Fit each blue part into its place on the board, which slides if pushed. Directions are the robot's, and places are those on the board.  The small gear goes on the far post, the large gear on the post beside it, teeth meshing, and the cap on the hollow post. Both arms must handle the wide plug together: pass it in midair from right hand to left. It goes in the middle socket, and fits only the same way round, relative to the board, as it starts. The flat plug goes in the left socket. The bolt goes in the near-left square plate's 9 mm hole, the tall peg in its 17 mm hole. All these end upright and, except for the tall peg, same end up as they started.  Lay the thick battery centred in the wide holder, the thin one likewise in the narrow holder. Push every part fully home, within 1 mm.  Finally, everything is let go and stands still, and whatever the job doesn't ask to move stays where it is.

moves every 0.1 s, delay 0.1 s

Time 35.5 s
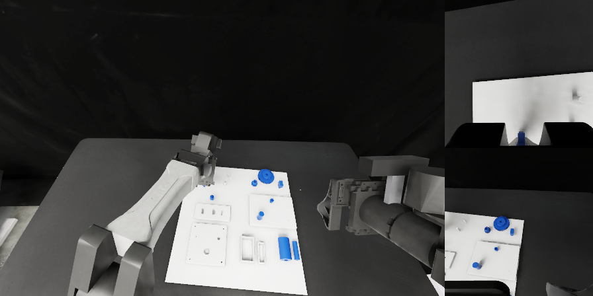C550 R566600293495566575600500506073 L488651335507586550599501484007

hold
L501488499
L501477498
L502463492501499501493
L502455486501498502493
L503467474501497504493
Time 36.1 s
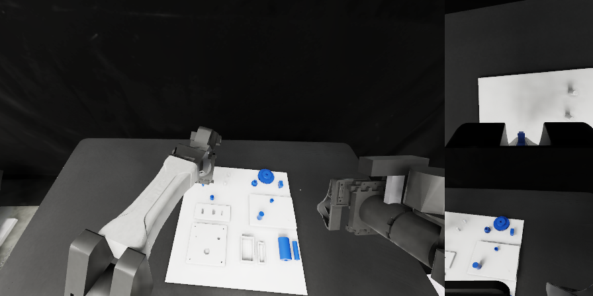C550 R566600293495566575600500506073 L487644332506588547599502484007

L505483467501496506493
L505502462498495508493
L502519459495494509493
L499527460494493510493
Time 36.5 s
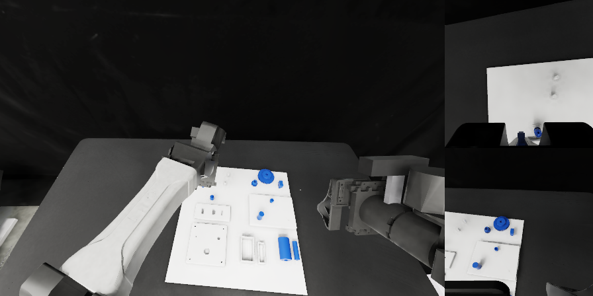C550 R566600293495566575600500506073 L489632322501586550599507485007

L496526464494493509493
L497524475497493507493
L497524483498494505493
L497526486498495504493
